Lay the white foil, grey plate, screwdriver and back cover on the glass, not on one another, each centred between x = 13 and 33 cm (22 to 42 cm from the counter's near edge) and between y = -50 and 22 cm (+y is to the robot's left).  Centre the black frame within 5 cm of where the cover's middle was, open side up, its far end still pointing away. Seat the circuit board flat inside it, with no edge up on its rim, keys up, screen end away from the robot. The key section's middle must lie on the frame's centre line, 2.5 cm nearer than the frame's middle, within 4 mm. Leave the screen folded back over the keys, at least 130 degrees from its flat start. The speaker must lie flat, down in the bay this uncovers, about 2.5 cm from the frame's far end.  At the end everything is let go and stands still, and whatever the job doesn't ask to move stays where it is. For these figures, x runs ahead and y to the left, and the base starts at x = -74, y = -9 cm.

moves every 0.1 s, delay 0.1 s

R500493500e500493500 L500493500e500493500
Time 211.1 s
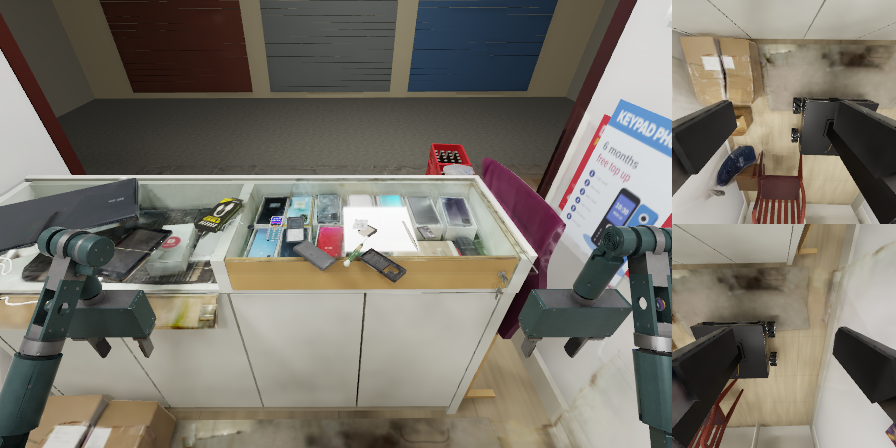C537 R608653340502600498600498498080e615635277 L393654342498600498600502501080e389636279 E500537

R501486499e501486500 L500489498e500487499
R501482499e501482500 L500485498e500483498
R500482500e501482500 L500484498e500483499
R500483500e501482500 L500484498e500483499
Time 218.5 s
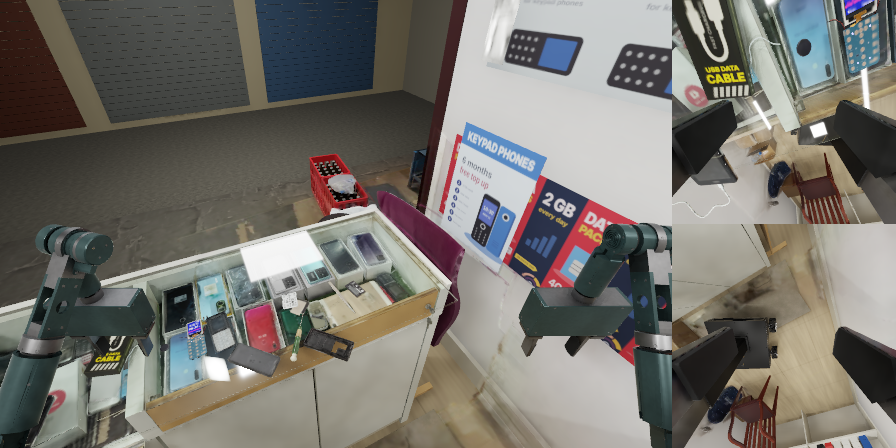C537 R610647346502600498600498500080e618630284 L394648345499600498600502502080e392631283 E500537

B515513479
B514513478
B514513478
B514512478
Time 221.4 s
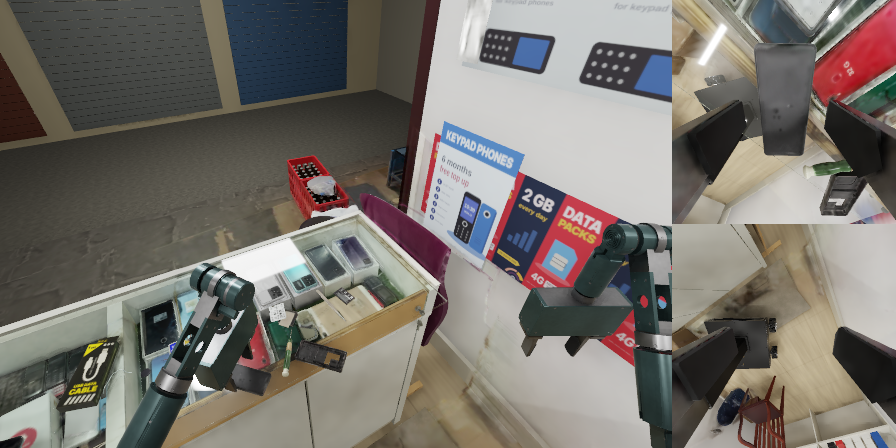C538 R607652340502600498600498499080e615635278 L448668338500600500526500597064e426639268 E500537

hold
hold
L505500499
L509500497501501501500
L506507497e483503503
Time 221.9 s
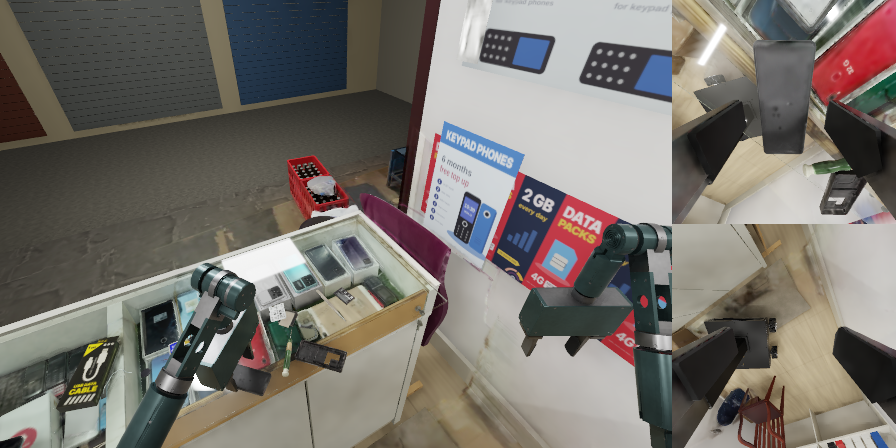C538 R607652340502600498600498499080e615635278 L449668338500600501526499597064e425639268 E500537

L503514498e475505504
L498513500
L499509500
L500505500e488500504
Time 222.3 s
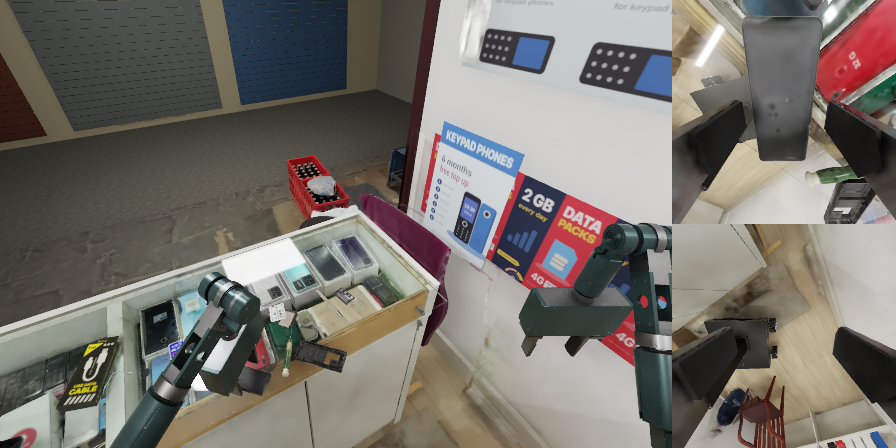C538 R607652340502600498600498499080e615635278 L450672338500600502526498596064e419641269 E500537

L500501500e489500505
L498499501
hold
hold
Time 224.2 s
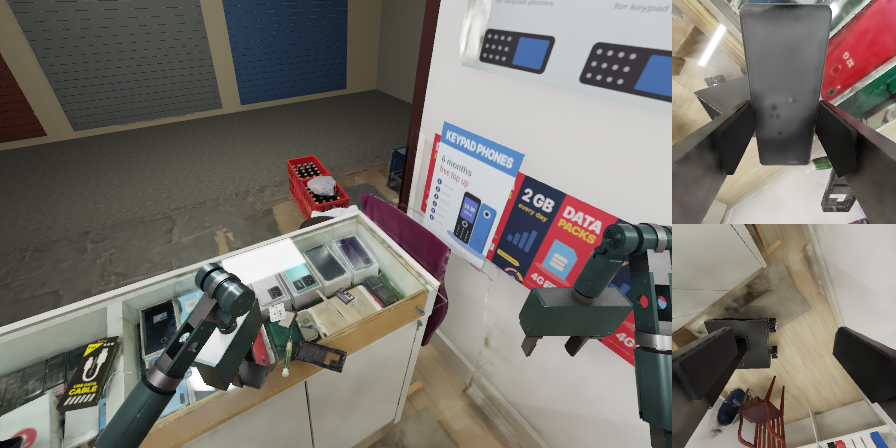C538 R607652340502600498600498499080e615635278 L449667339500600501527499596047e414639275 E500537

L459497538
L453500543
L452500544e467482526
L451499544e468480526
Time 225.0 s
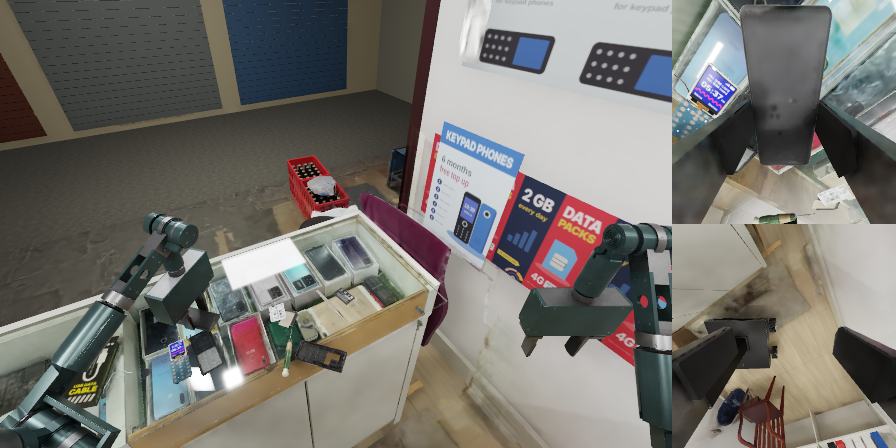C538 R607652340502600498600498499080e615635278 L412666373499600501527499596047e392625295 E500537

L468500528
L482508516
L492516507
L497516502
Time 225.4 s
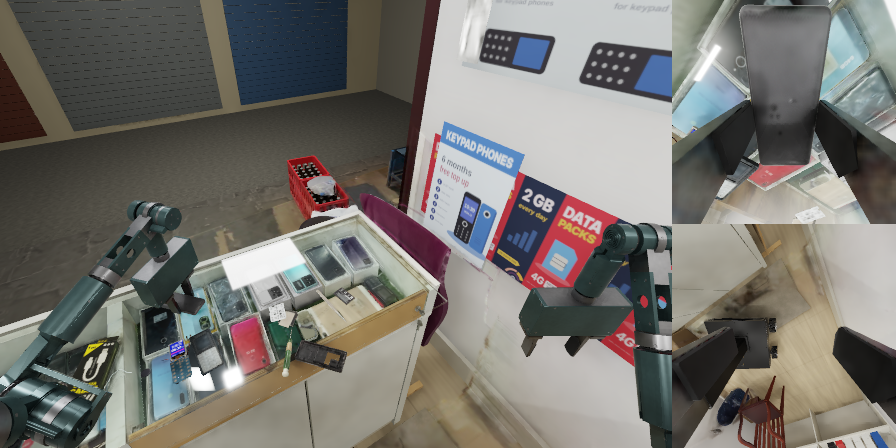C538 R607652340502600498600498499080e615635278 L400669384500600502526498597047e387618301 E500537

L499513499
L500507499
hold
hold
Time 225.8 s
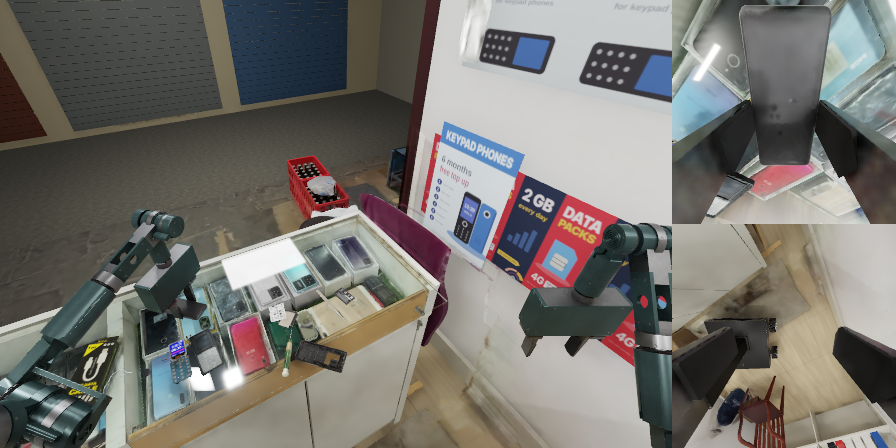C538 R607652340502600498600498499080e615635278 L400673384501600501526499597047e387618300 E500537

hold
L500500500500500500517
L500500500500500500517
L500500500500500500506
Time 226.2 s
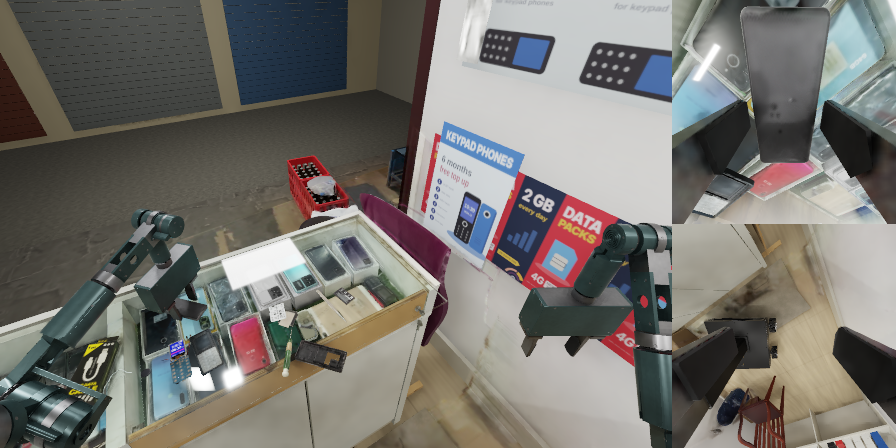C538 R607652340502600498600498499080e615635278 L400673384501600501526499597060e387618300 E500537

hold
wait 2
L500491500
L500483500
L509480497
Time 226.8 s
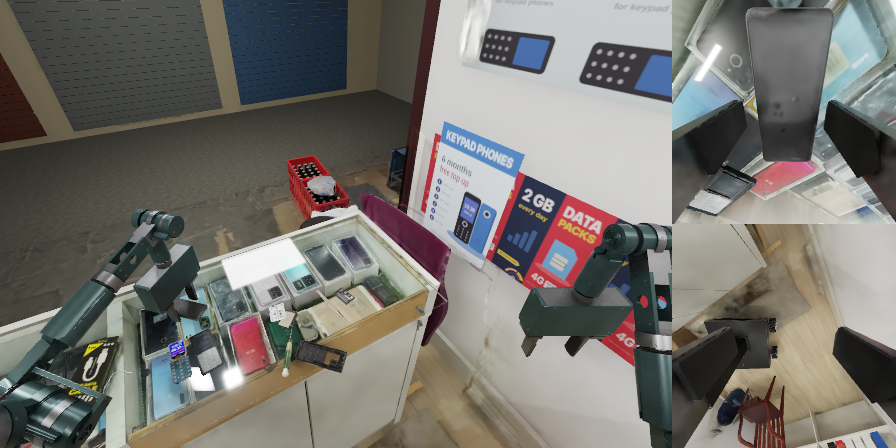C538 R607652340502600498600498499080e614635278 L400671383500600501526499596063e387618301 E500537

L518480495
L536488489
L549496483
L556499480
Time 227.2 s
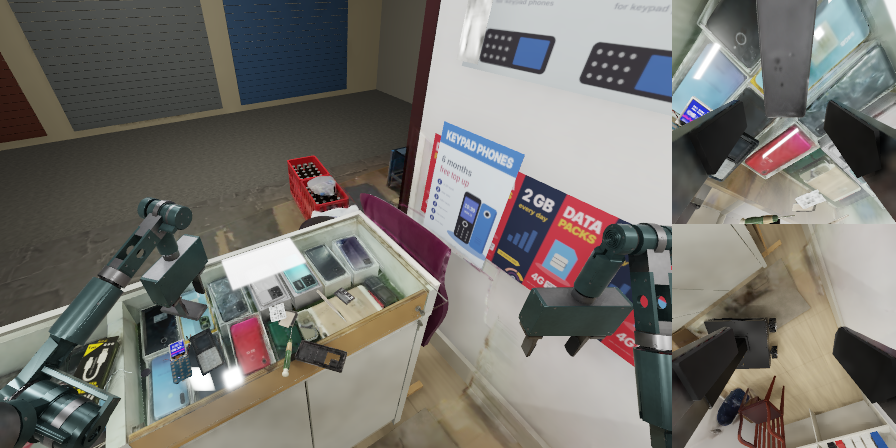C538 R607652340502600498600498499080e615635278 L411664380500600502526498597063e392619301 E500537

L557499479
L559499479
L559499479500501500500
L559499479
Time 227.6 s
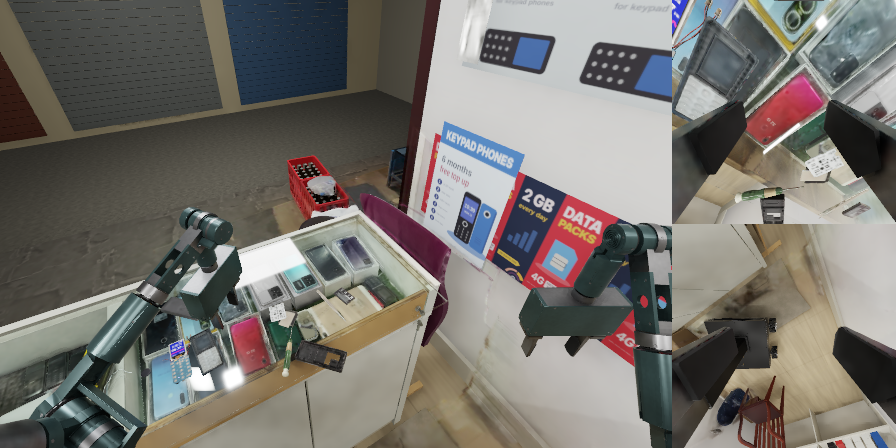C538 R607652340502600498600498499080e615635278 L435664371501600501526499596063e405623297 E500537

L559499479
L559498478e521497500
L559498478500501500500e518494503
L556498480
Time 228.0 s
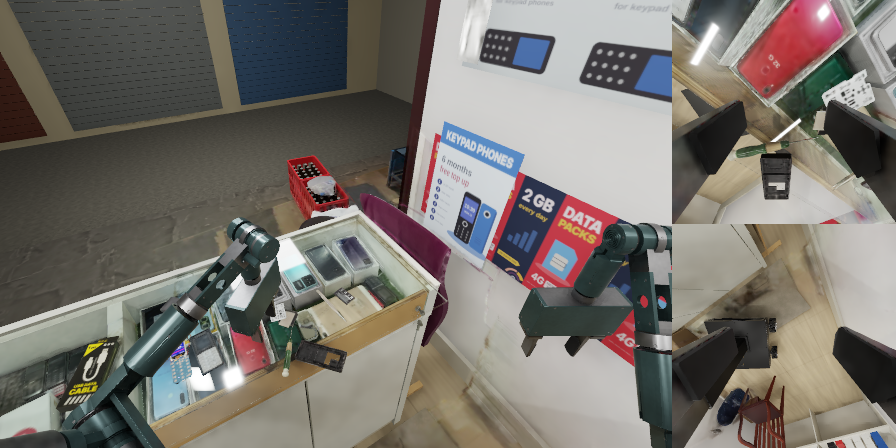C538 R607652340502600498600498499080e615635278 L460664361501600501526499596063e417624295 E500537

L558498479
L555498480
L552498481499501500500e520486507
L537502487e506486511
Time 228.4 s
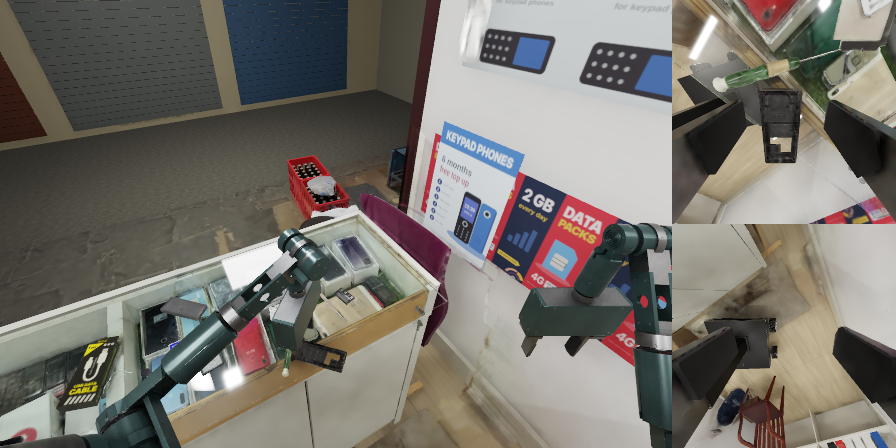C538 R607652340502600498600498499080e615635278 L484663353501600501527499596063e428621295 E500537

L519506493
L510511496
L507514497e492497506
L502509498e491496508
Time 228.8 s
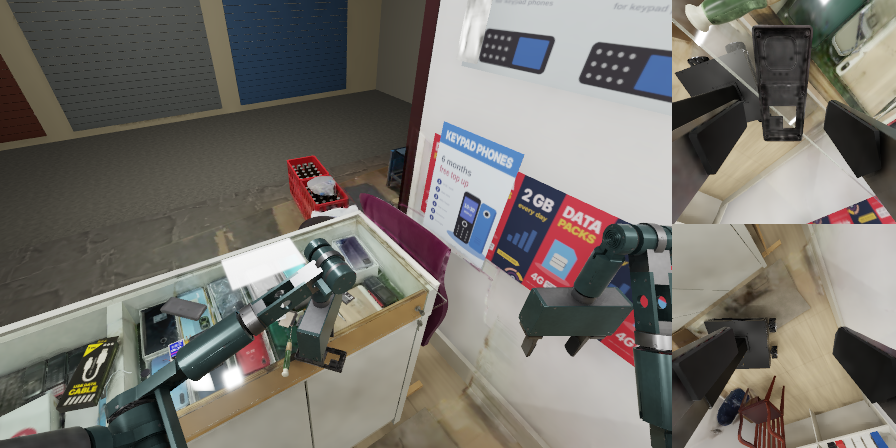C538 R607652340502600498600498499080e615635278 L493667349501600500528500596063e430618297 E500537

L497502502
hold
hold
L497498502
L492497503501501500500
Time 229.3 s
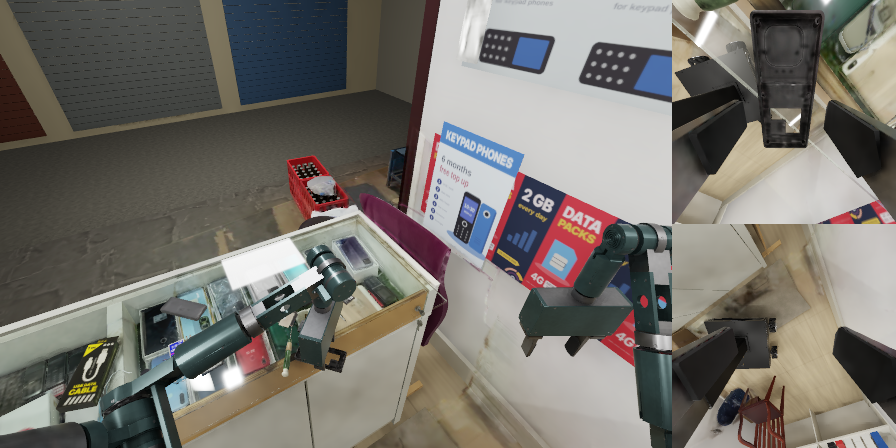C538 R607652340502600498600498499080e615635278 L493669349500600500528500596063e428618298 E500537

L493505502
L496513501e487498507
L498512500e488496508
L497508502
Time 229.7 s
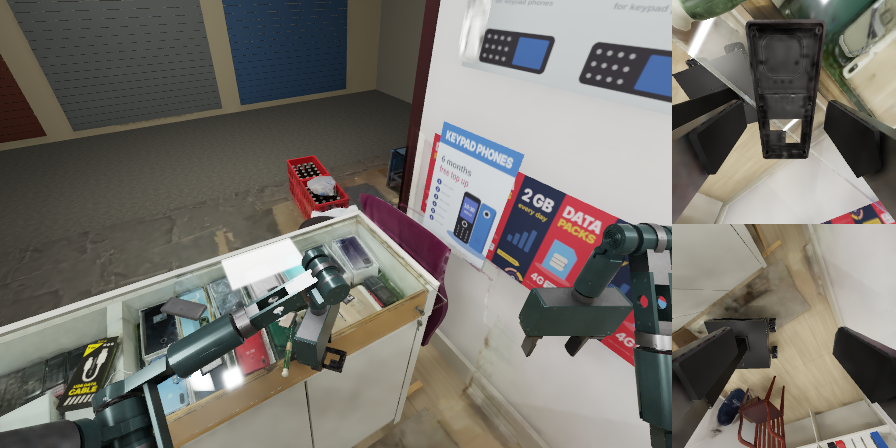C538 R607652340502600498600498499080e615635278 L491671350501600501529499596063e424618299 E500537

L500505501
hold
hold
hold
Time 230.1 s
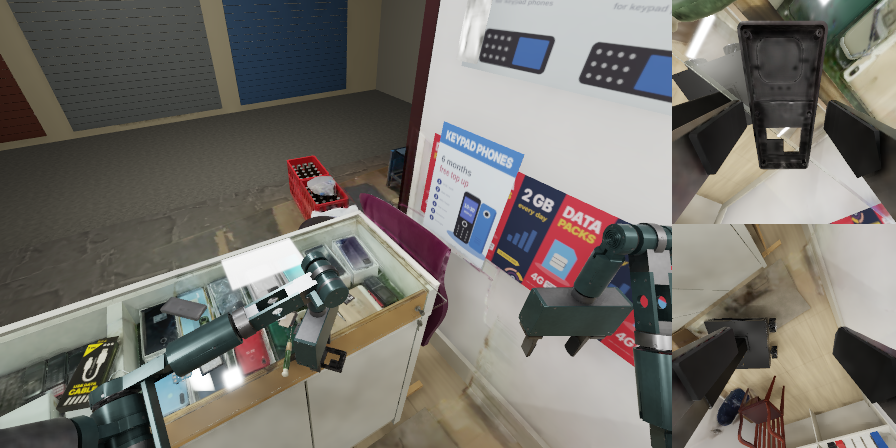C538 R607652340502600498600498499080e615635278 L491673350500600501529499596063e423618300 E500537

hold
L500499500500500500477
L500499500500500500477
L500500500500500500492
L499500500500500500494
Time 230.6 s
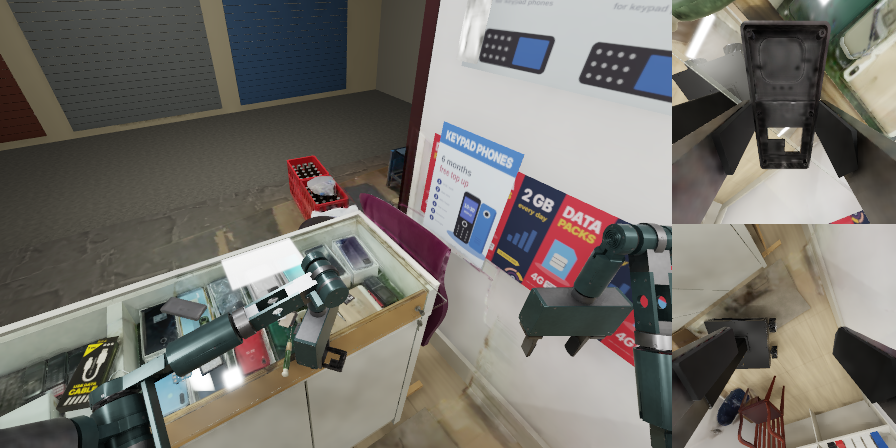C538 R607652340502600498600498499080e615635278 L491673350500600501529499596047e423618300 E500537

L499499500500500500494
L500500500500500500494
L500500500500500500504
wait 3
L500491500
L499483500
L491481498500505500500
L483481496500510500500
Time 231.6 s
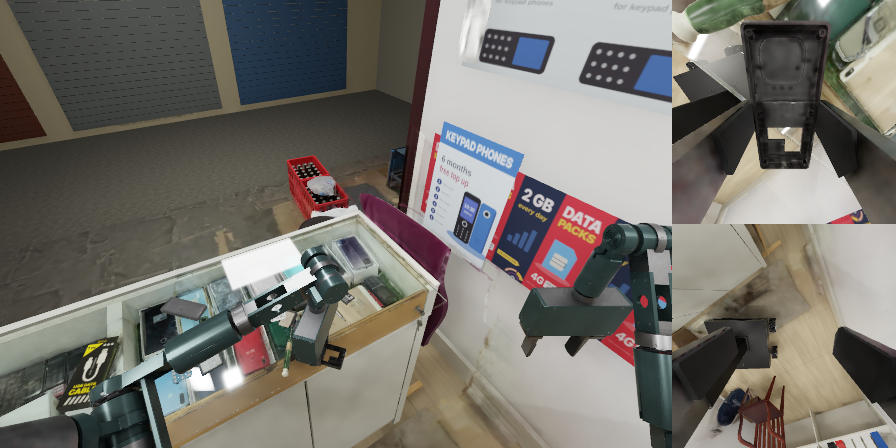C538 R607652340502600498600498499080e615635278 L489667350500600501532499595047e420618301 E500537

L465490493500519500500
L451499489500528500500e448511499
L441503487500532500500
L439502487500533500500
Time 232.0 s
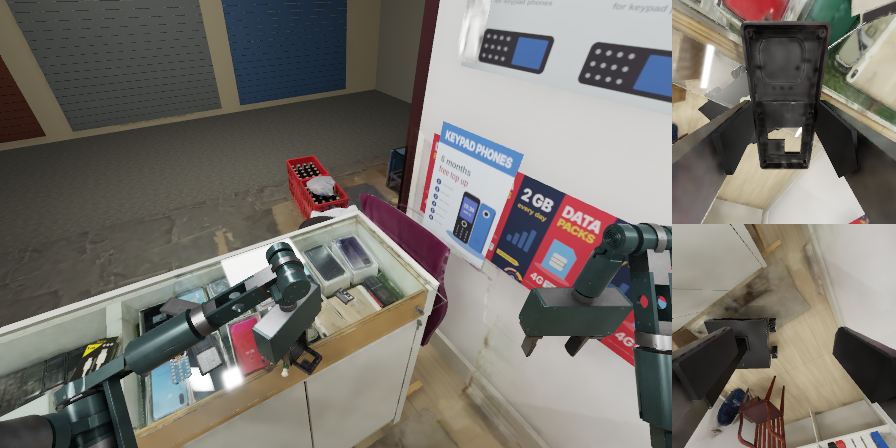C538 R607652340502600498600498499080e615635278 L474665347501600501560499580047e407620301 E500537

L450503490500526501500e457511486
L462504492500520501500e472511484
L481512494500511500500
L491518497
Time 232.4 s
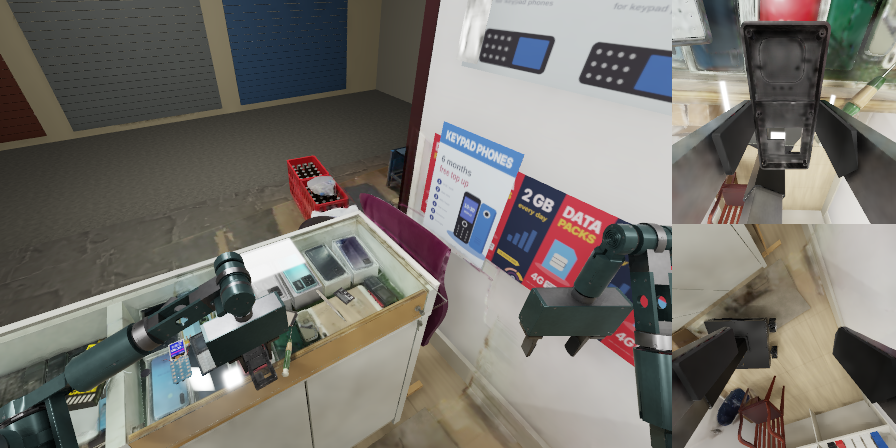C538 R607652340502600498600498499080e615635278 L456666342500600501585499553047e390624297 E500537

L497517498
L498513499e505511489
L500506499e507509491
L502502498
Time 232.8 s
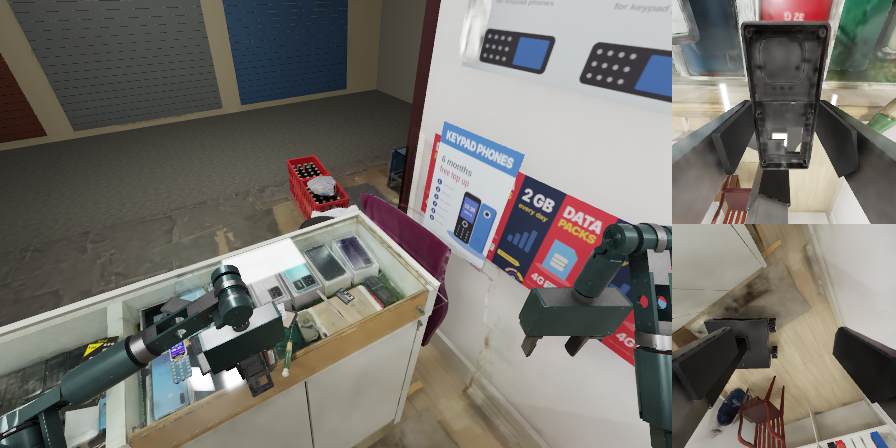C538 R607652340502600498600498499080e615635278 L454672342500600502586499551047e389627294 E500537

hold
hold
L500500500500500500514
L500499500500500500514
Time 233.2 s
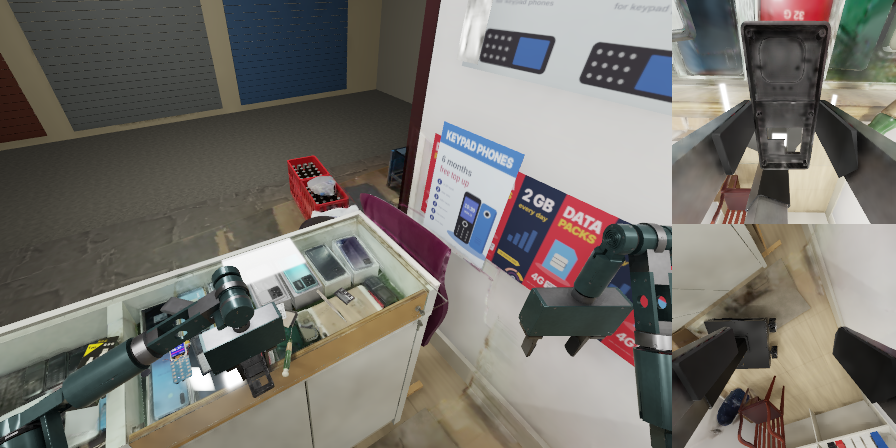C538 R607652340502600498600498499080e615635278 L454673342500600502586499551051e390627293 E500537

L500500500500500500505
hold
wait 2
L500490500
L501481501
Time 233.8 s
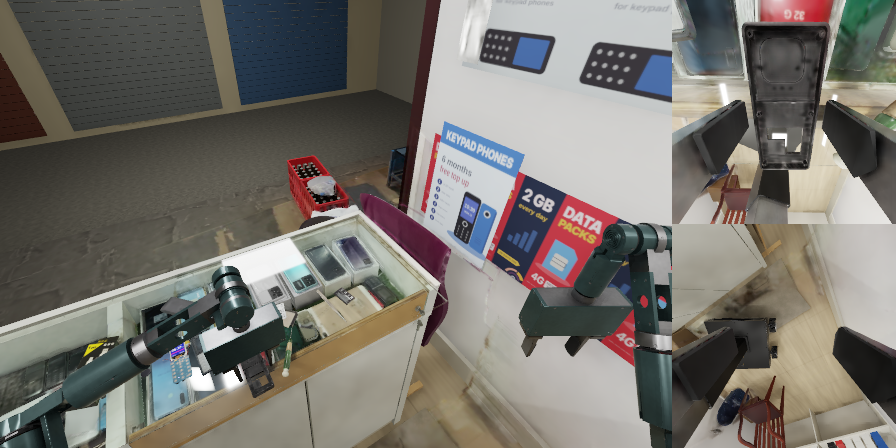C538 R607652340502600498600498499080e615635278 L454672342500600501586500551060e390627293 E500537

L509479505500507499500
L516480507500514499500e516492511
L528485512501525500500e525488516
L539491515500534500500
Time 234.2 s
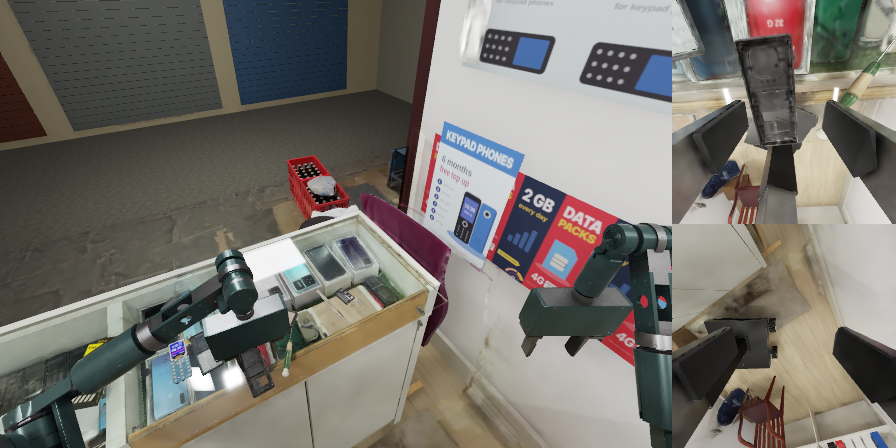C538 R607652340502600498600498499080e615635278 L461664344500600501595499531060e395623298 E500537

L531497513500527500500
L522500510501519500500
L513509506500510500500e516502498
L509514504e514509491
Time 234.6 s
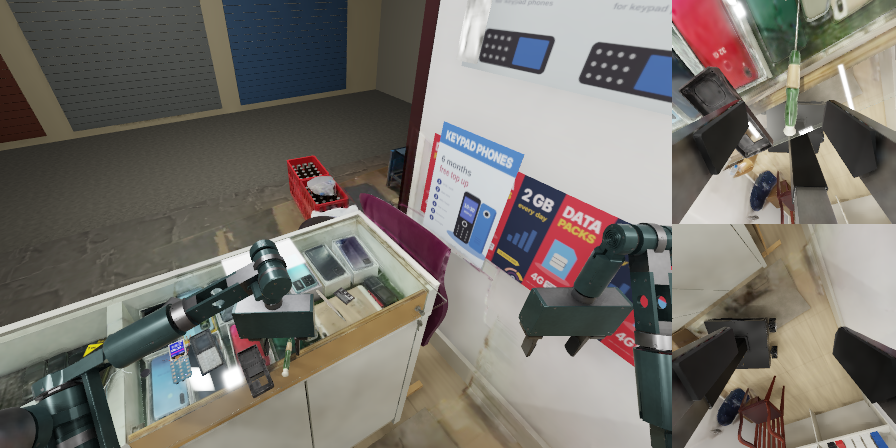C538 R607652340502600498600498499080e615635278 L472664349501600501600499500060e403618303 E500537

L505511499
L501503499
hold
hold
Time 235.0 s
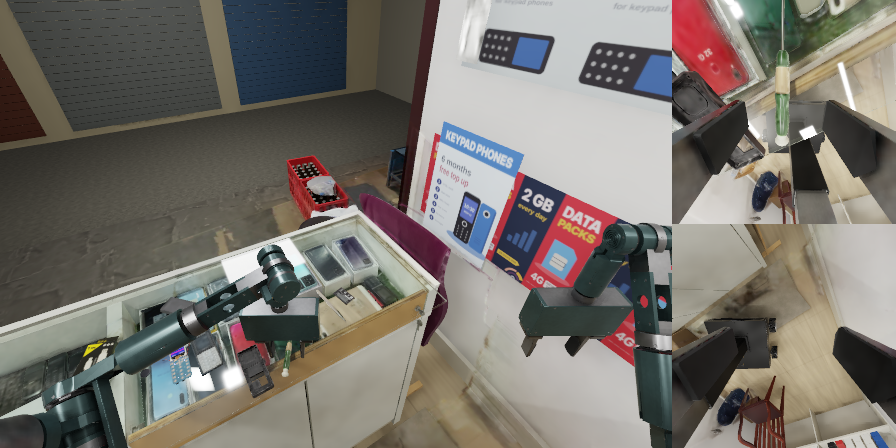C538 R607652340502600498600498499080e615635278 L472668349500600500600500500060e405620302 E500537

hold
L499507501500501500469
L497513501501502500469
L497514500500501500489
L499512499e504508492
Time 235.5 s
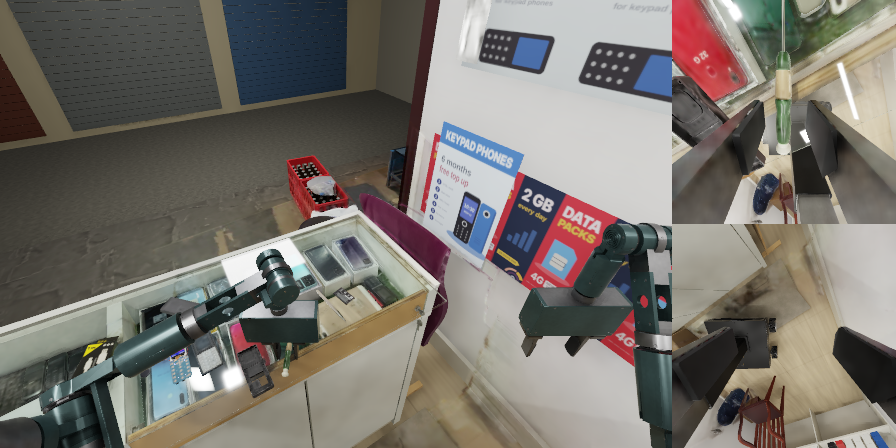C538 R607652340502600498600498499080e615635278 L472671349501600501600499499032e405621301 E500537

L500506499e505506494
L501502498
hold
hold
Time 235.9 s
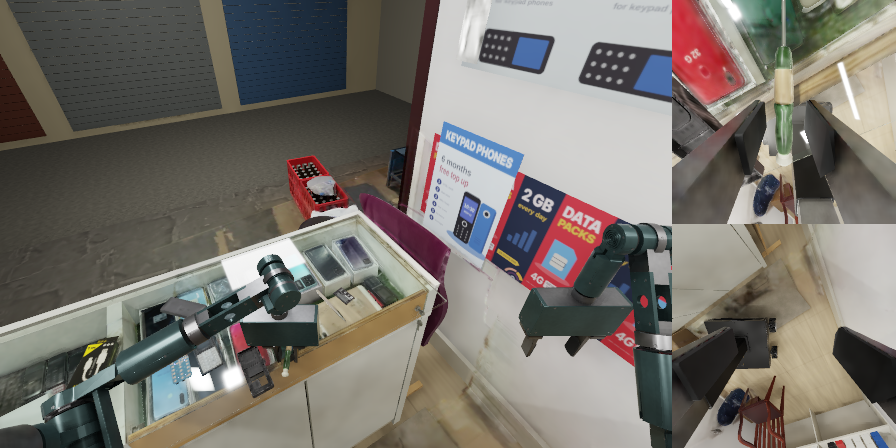C538 R607652340502600498600498499080e615635278 L472673349501600501600499499030e405623299 E500537

L500500500500500501479
L500500500500500500479
L500500500500500500493
L500500500500500500495
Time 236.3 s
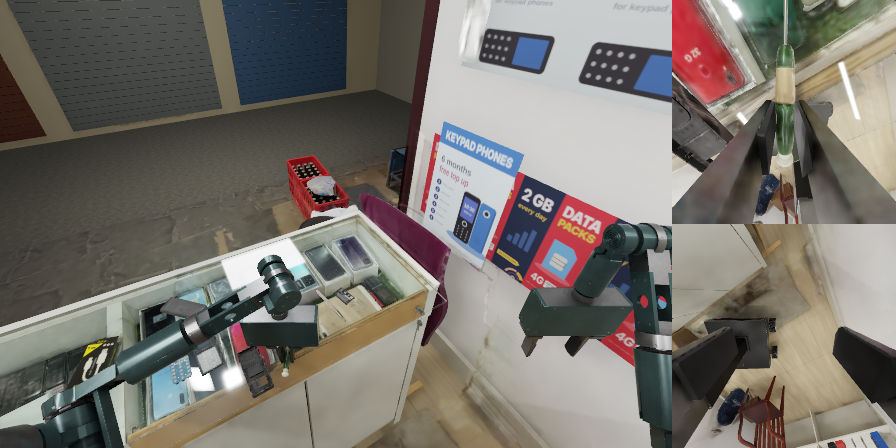C538 R607652340502600498600498499080e615635278 L472673349500600501600500499014e405623299 E500537

L500499501500500500495
L500500500500500500495
L500500500500500500504
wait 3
L500491500
L500482500
L492478507
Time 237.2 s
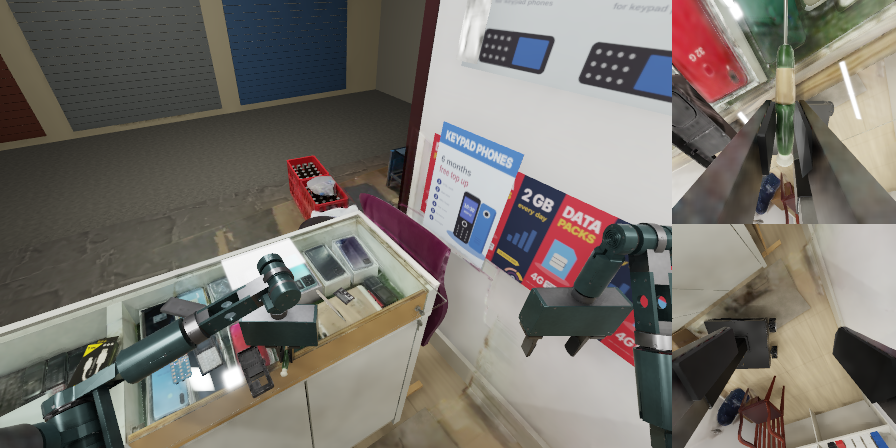C538 R607652340502600498600498499080e615635278 L471670349500600501600500498014e405622300 E500537

L484479513
L468488524
L456497533
L448501537
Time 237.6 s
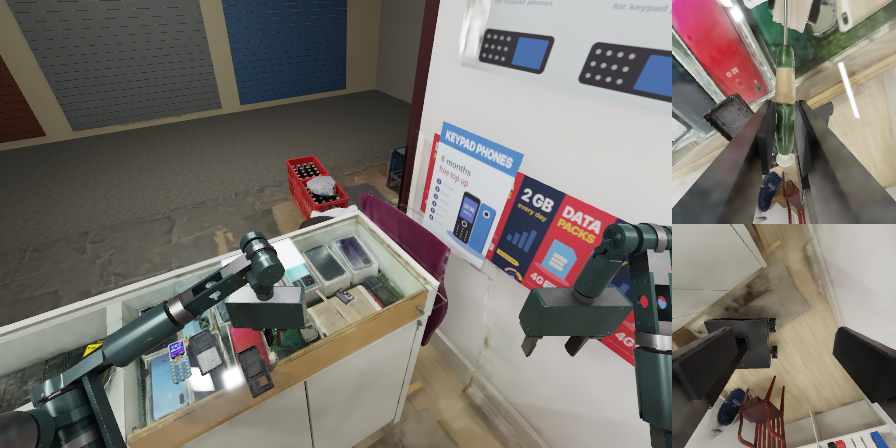C538 R607652340502600498600498499080e615635278 L462665356501600500600499498014e401619303 E500537

L449500537501499501500e478491505
L447499538e481489505
L449500536
L457501531500498500500
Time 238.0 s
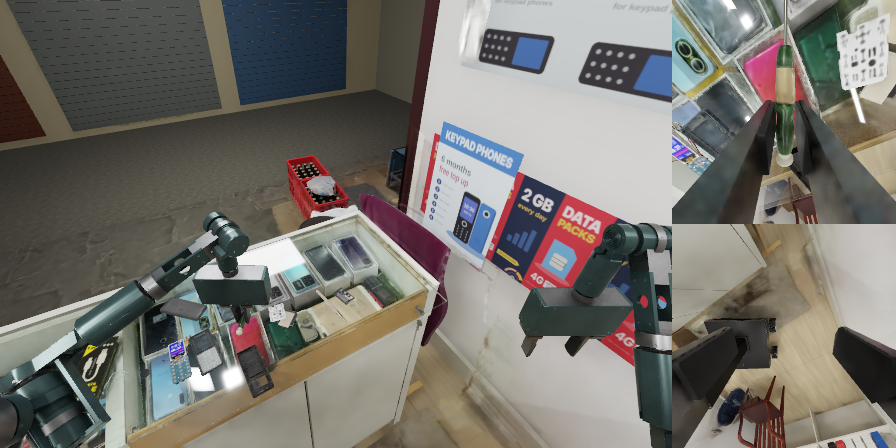C538 R607652340502600498600498499080e615635278 L440666372500600501600500498014e391614305 E500537

L468501524
L482509513
L492518505
L497517501
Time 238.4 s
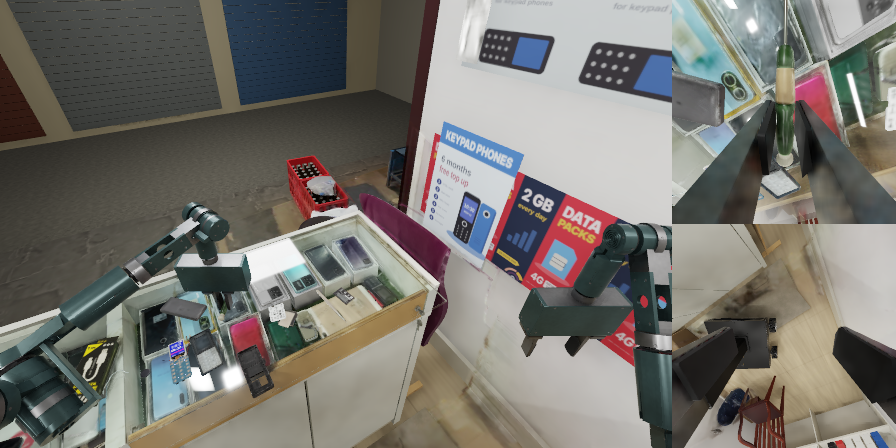C538 R607652340502600498600498499080e615635278 L429668381500600502600500500014e387610307 E500537

L499513500
L500507500
hold
hold
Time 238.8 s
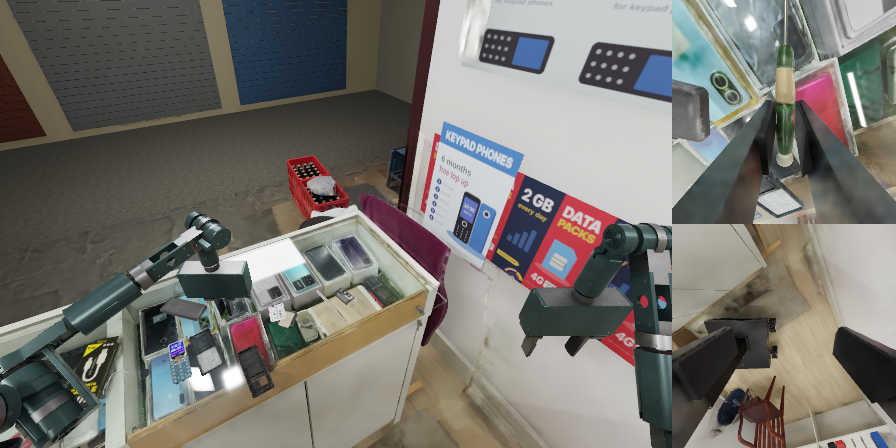C538 R607652340502600498600498499080e615635278 L428673381500600501600500500014e387612307 E500537

hold
L500500500500500500540
L500500500500500500540
L500500500500500500522
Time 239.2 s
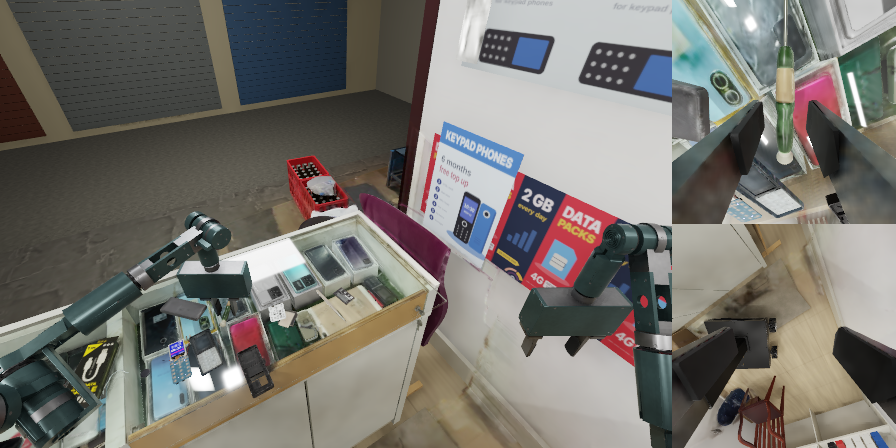C538 R607652340502600498600498499080e615635278 L428673381500600501600500500054e387612307 E500537

hold
hold
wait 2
L500492500
L500484500
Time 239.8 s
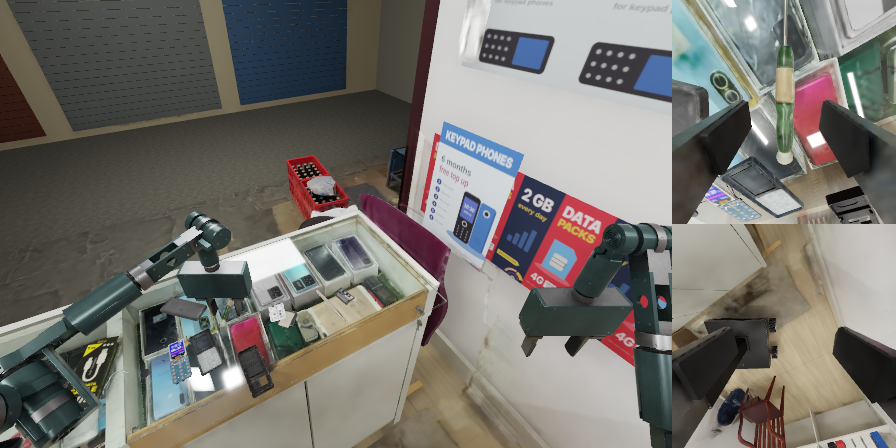C538 R607652340502600498600498499080e615635278 L428673381500600501600500500055e387611307 E500537

L509480501500498499500
L517477501500495499500
L534484502501491498500
L547492503501487497500
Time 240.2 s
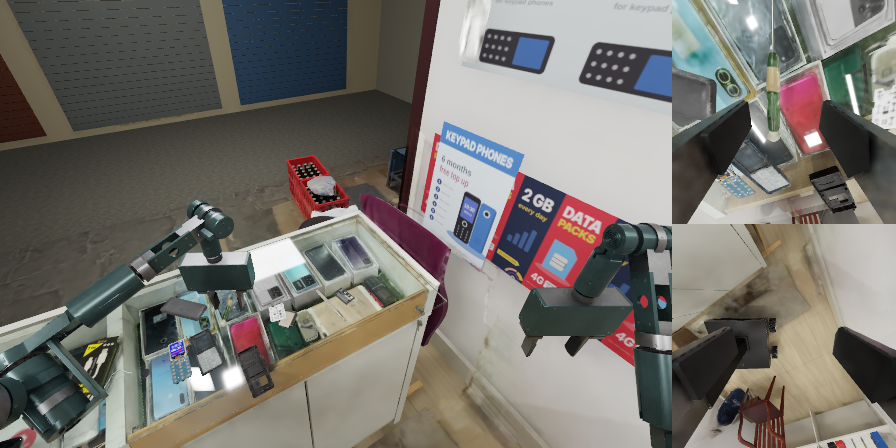C538 R607652340502600498600498499080e615635278 L433665381501600501600499506055e391609309 E500537

L553495503500486497500
L554495503500485497500
L541499502500489497500
L527504501500494498500
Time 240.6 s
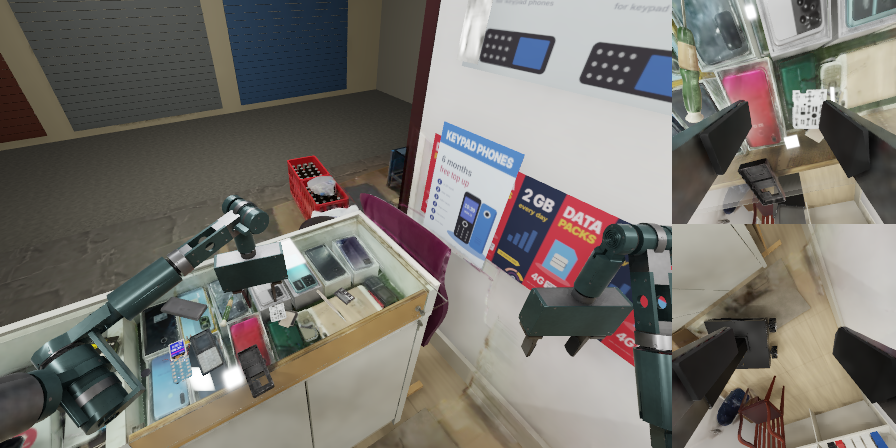C538 R607652340502600498600498499080e615635278 L455663382505600502596494526055e404608311 E500537

L514510500500497499500
L509514500
L503508500
L501502499e497498502
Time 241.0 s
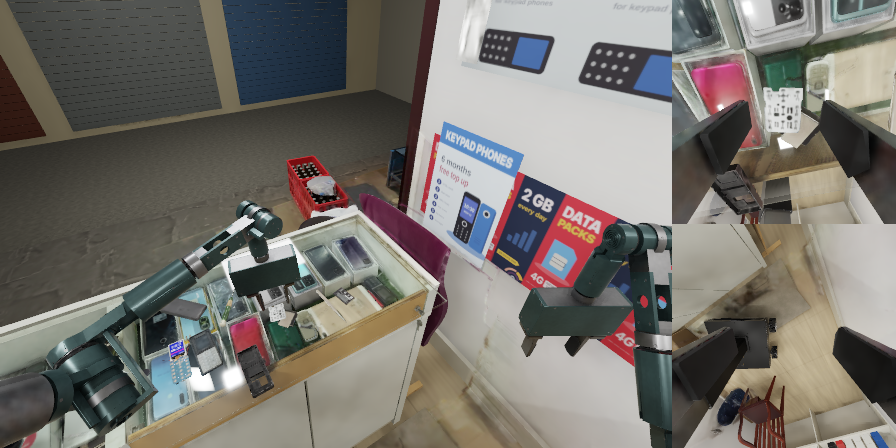C538 R607652340502600498600498499080e615635278 L460667382507600502595493531055e409607311 E500537

Le496497502
hold
hold
hold
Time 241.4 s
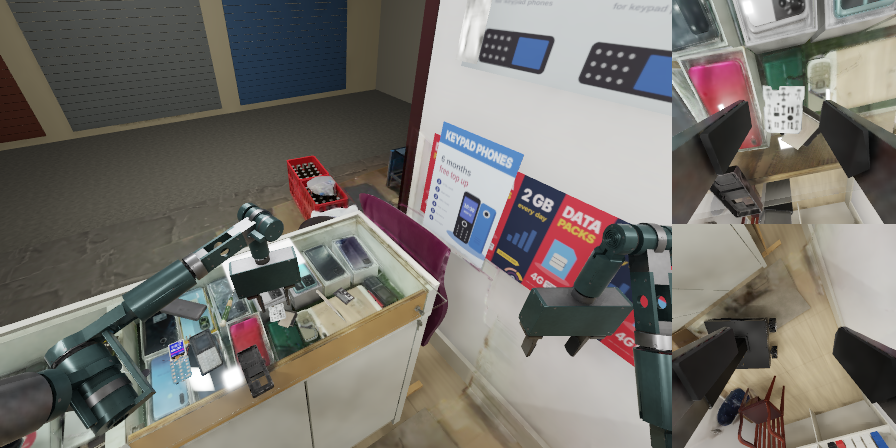C538 R607652340502600498600498499080e615635278 L460668382506600502595493531055e408607311 E500537

L499508502
L499515503500501501500
L499514501
L500512500
L500507500
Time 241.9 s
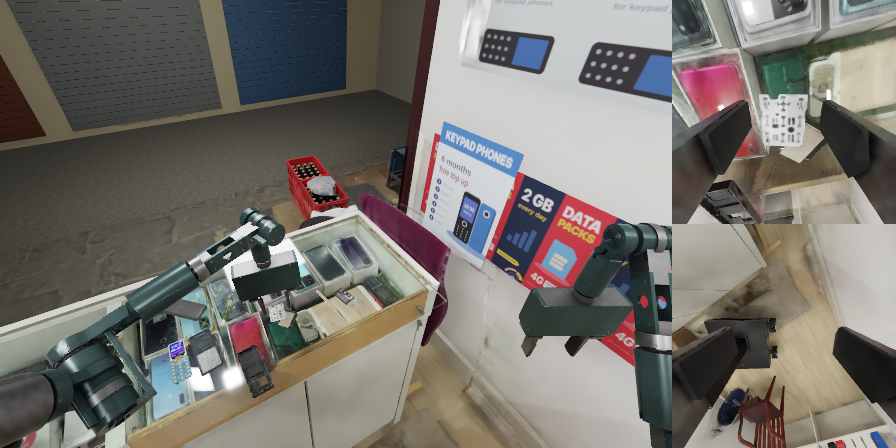C538 R607652340502600498600498499080e615635278 L460672383506600503595494530055e409607311 E500537

Le495498502
Le495497502
hold
hold
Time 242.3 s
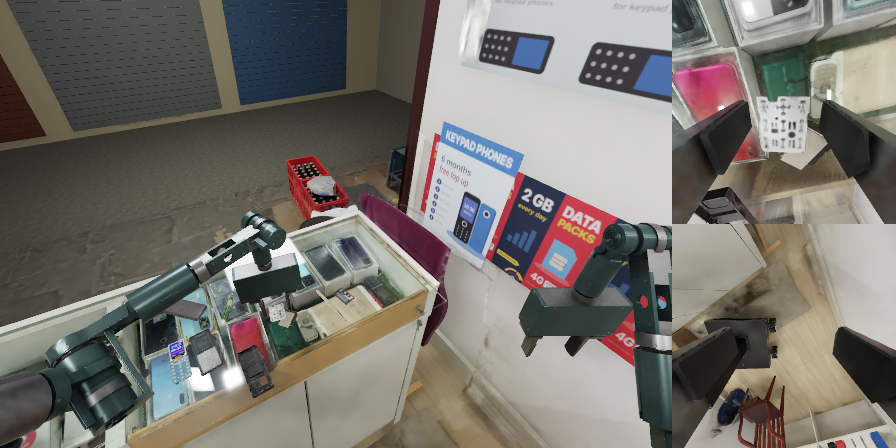C538 R607652340502600498600498499080e615635278 L461673383505600503595494530055e408607311 E500537

hold
L500499500500500500478
L500499500500500500478
L500500500500500500492
